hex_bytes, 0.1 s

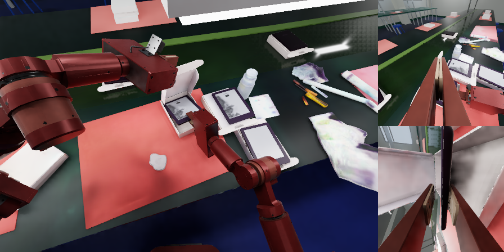R 20 496 321, -45 35 82, 16 94 -31, 17. L -34 276 347, 59 44 67, 75 -1 -66, 0. Base. Head 0 60. Camera 560, 2 87 50, 100 -3 0

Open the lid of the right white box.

7FD8308097818027FD901800800800800800800FFF800800800800800
